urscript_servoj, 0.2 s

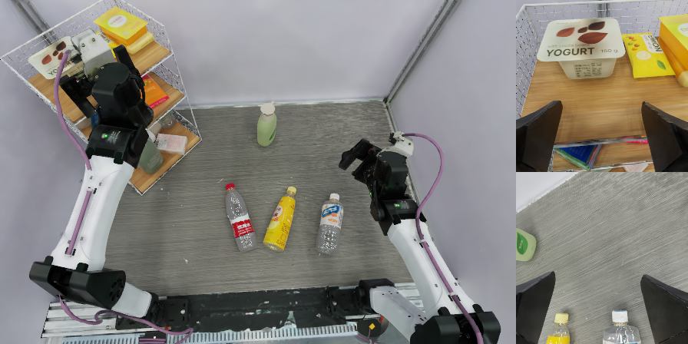R joints 0 66 46 -8 10 27, 368 -313 206, 88 -16 -45, -33 -88 -34, 88. L joints -13 97 106 -11 -55 -1, 475 338 452, 75 67 -2, 67 -75 -2, 88. Camera -1 3 922, 44 -2 -90, -5 -100 0
servoj([0.0033, 1.1595, 0.8087, -0.1319, 0.1738, 0.4760]) # right
rq_move(0) # right
servoj([-0.2342, 1.6948, 1.8565, -0.1943, -0.9577, -0.0099]) # left
rq_move(0) # left

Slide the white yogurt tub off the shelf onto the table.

servoj([-0.2314, 1.6973, 1.8675, -0.1841, -0.9750, 0.0043]) # left
